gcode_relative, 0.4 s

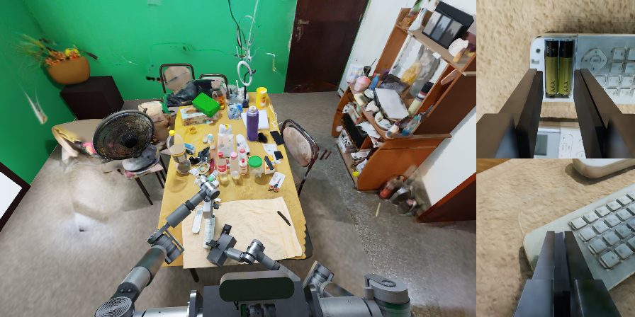R 395 204 35, 46 70 -55, 83 -56 -1, 0. L 572 190 62, 0 0 -100, -100 6 0, 16. Camera -63 36 1266, 66 -2 -75, -5 -100 -2

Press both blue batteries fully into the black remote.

T1 G91 G1 X-0.6 Y-2.1 Z26.5 A-0.5 B0.4 C-0.1 S0.0
T2 G91 G1 X0.0 Y0.0 Z0.0 A0.0 B0.0 C0.0 S16.0
